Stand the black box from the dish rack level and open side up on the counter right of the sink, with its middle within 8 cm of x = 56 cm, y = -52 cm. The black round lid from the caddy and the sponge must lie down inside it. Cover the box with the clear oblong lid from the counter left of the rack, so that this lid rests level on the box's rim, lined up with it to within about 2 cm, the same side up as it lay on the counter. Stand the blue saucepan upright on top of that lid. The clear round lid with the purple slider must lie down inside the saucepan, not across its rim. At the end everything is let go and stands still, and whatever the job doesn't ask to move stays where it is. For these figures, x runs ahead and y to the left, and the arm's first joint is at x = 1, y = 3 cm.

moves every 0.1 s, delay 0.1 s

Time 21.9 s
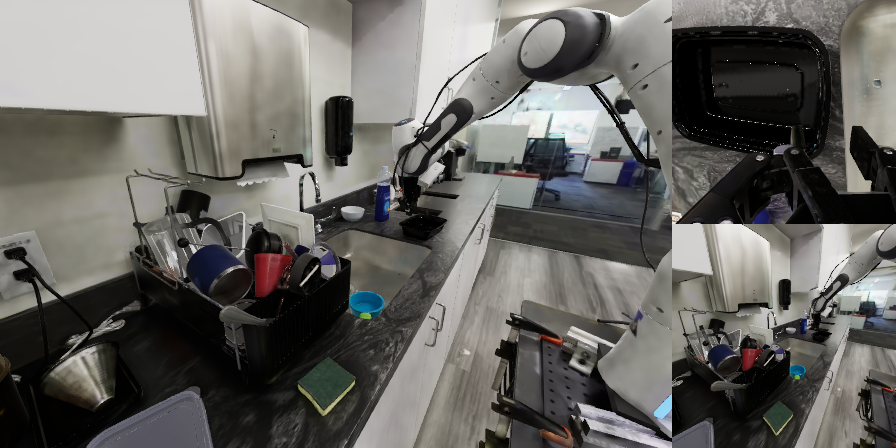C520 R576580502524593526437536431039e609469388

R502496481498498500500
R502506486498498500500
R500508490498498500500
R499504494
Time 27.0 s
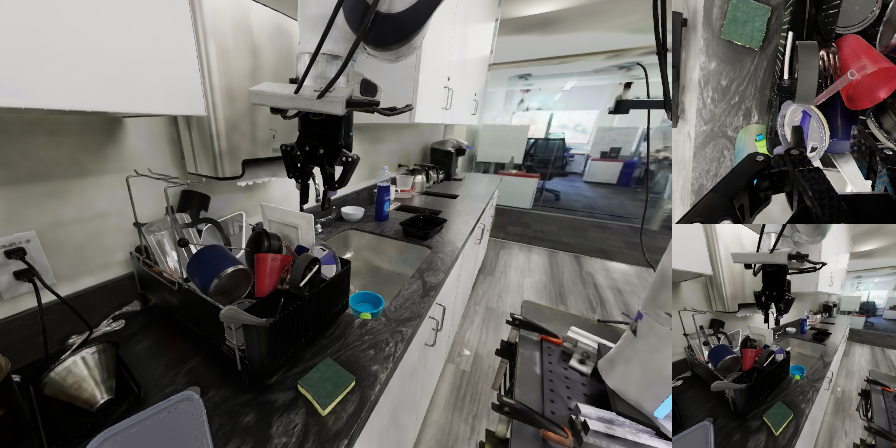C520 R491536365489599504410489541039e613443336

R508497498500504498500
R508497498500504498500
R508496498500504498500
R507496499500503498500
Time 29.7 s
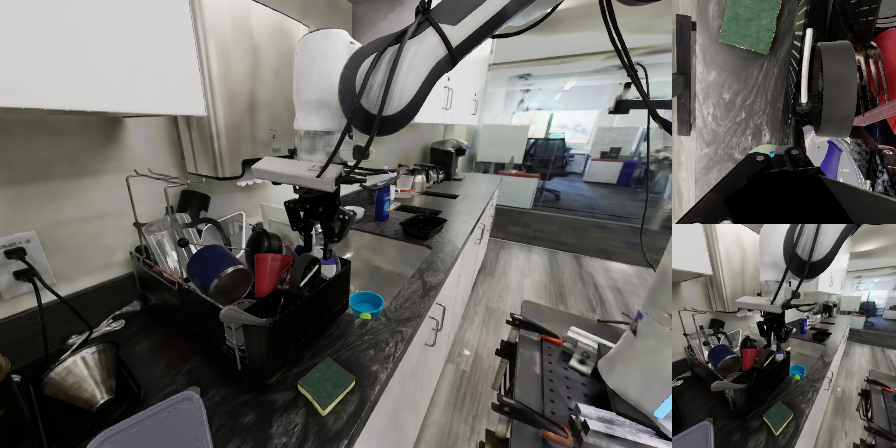C520 R492561366495600502411495546039e604447347

R492512503502499503500
R492513503502499503500
R492513503502499503500
R491511503502499503500
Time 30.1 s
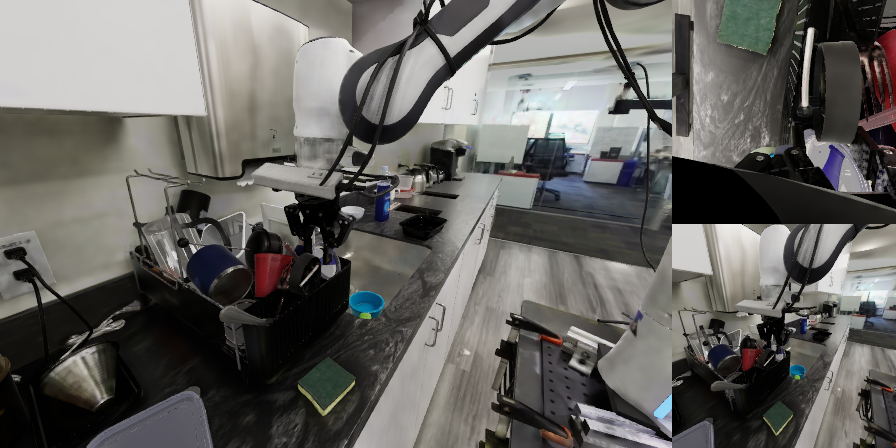C520 R492563366495600502411495546039e603448348

R491508503502499503500
R492506502502500503500
R492504502502500503500
R492503502502499503500
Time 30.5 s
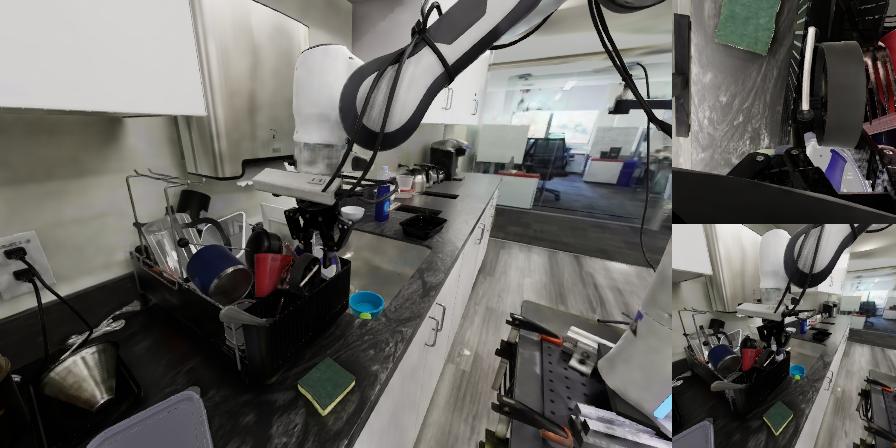C520 R491565366495600502411494546039e602449349

R494503502
R496503501
R498502501
R498501500
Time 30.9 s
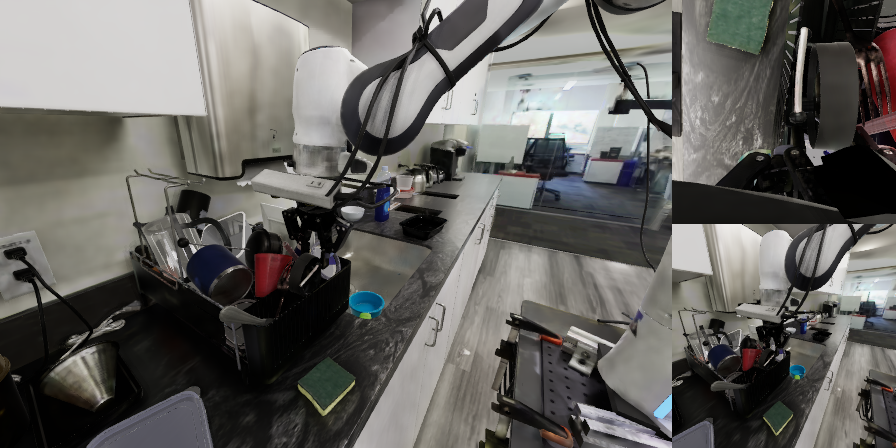C520 R490565367493600504411492545039e602449349

R498501500
R498501500
R498501500
R498501500
R498501500
R498501500
R498500500
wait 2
R498500500500500500461
R498500500500500500461
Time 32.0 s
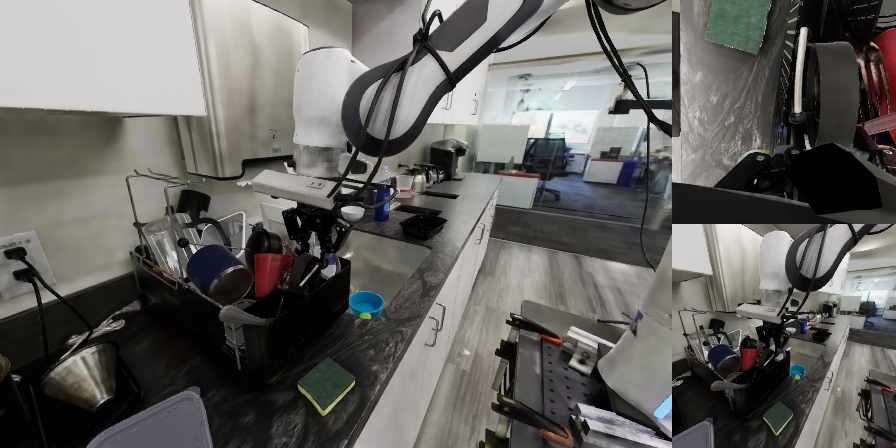C520 R490566367492600504411492545037e602449349

R499501499500500500464
R501499500500500499474
R502498500500500499476
R502498500500500499476
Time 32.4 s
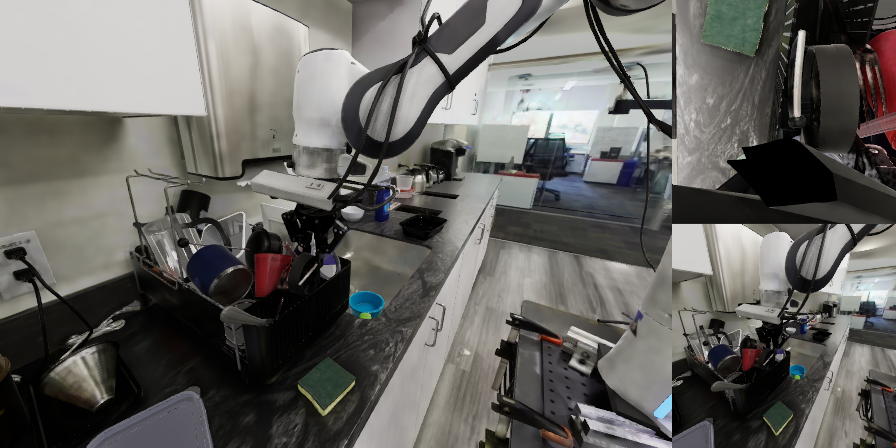C520 R489566367491600504411491545024e602449349

R502498500500500499476
R502498500
R502498500
R502498500
R502498500
R502498500
R502498500
R504479499
R505459498
R512443499
R519431500
R533441504
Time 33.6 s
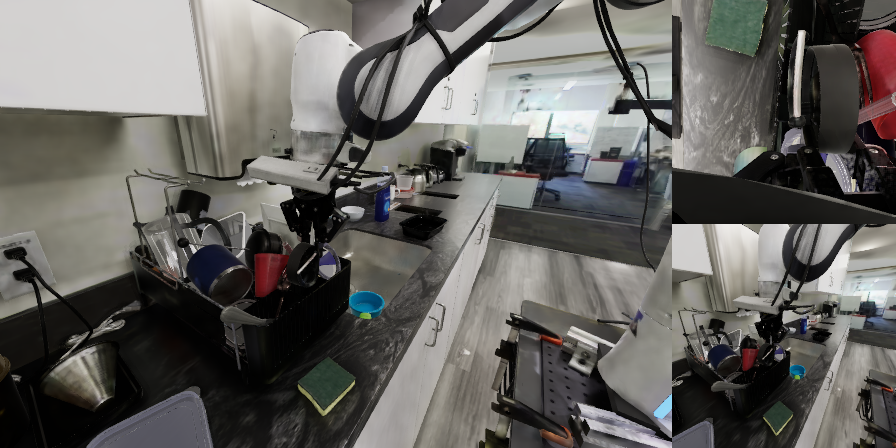C520 R489558367492600503412491546024e604447346

R545455507
R548472508
R554483509
R556488510
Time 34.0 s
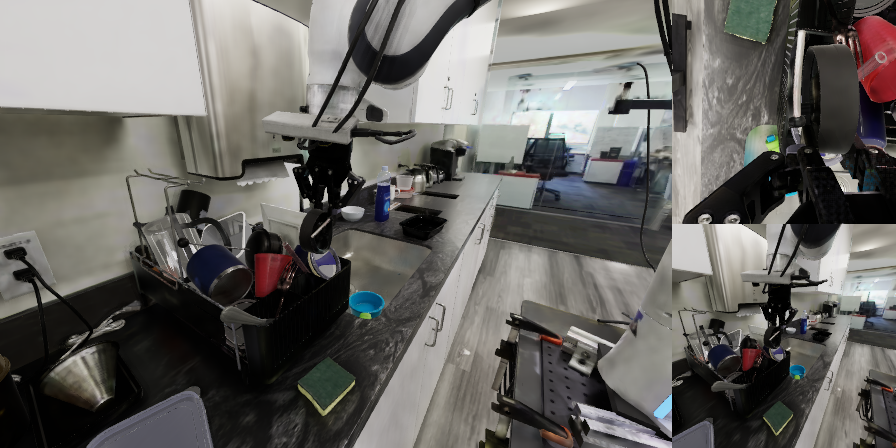C520 R497544369491600503412491546024e613443336

R554490510
R544491508
R539492506
R535493504
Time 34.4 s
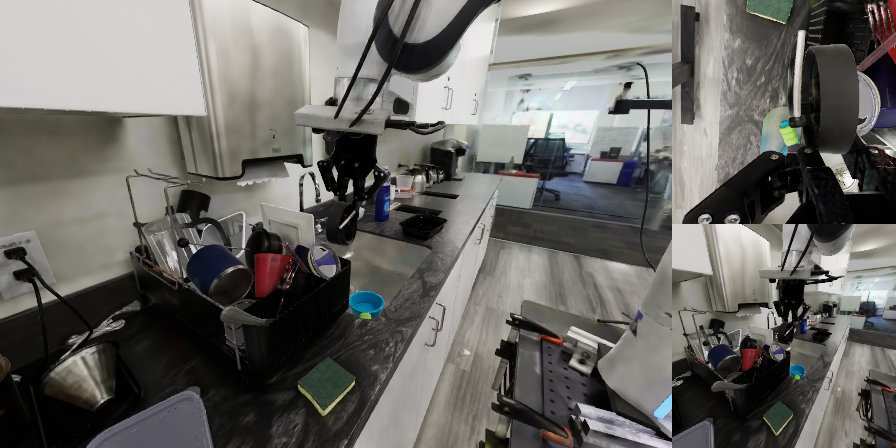C520 R507542372492600503411491546024e620441328

R532493504
R530494503
R526494502
R524495501
